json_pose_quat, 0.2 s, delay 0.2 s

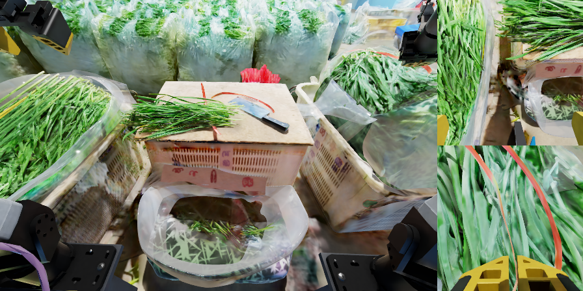R 468 -528 227, 51 -46 -72, -46 -86 22, 2. L 279 346 306, 45 -2 -89, -1 -100 2, 93. Camera -73 -1 404, 72 2 -69, 4 -100 0
{"right": {"position": [0.468, -0.528, 0.227], "rotation": [0.186, 0.910, -0.187, 0.321], "gripper": 0.002}, "left": {"position": [0.279, 0.346, 0.306], "rotation": [0.009, 0.973, -0.003, 0.232], "gripper": 0.093}}

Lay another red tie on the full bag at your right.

{"right": {"position": [0.458, -0.543, 0.231], "rotation": [0.201, 0.897, -0.211, 0.333], "gripper": 0.000}}
